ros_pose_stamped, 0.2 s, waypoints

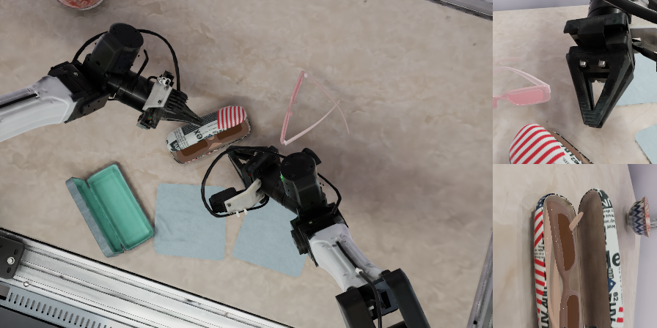R 316 -22 65, 29 85 -45, 41 32 85, 12. L 344 59 116, -9 -94 -32, -100 10 -1, 0. Camera 165 -94 1125, 13 4 -99, 31 -95 0
right_pose: {position: {x: 0.3157, y: -0.0219, z: 0.0648}, orientation: {x: 0.259, y: 0.811, z: 0.524, w: 0.009}}
right_gripper: {position: 0.0122}
left_pose: {position: {x: 0.3439, y: 0.0594, z: 0.1156}, orientation: {x: 0.545, y: -0.603, z: 0.394, w: 0.429}}
left_gripper: {position: 0.0000}

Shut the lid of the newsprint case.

right_pose: {position: {x: 0.3146, y: -0.0215, z: 0.0710}, orientation: {x: 0.252, y: 0.810, z: 0.529, w: 0.010}}
right_gripper: {position: 0.0124}
left_gripper: {position: 0.0002}
